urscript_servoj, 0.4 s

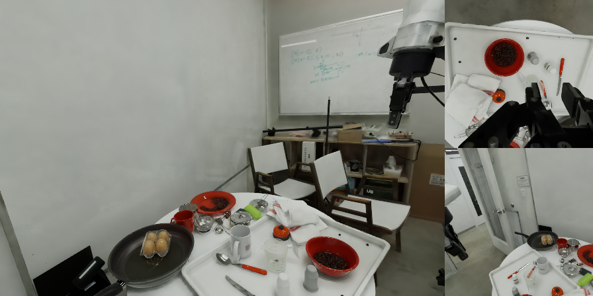R joints -8 -37 -16 -152 1 121 -10, 356 -121 510, 15 14 -98, 19 97 17, 31. Camera 422 545 606, 53 -81 -24, -84 -54 -6
servoj([-0.1310, -0.6498, -0.2840, -2.6490, 0.0220, 2.1109, -0.1702])
rq_move(163)

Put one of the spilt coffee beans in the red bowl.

servoj([-0.1030, -0.5184, -0.2623, -2.7062, 0.0245, 2.2920, -0.1375])
rq_move(161)
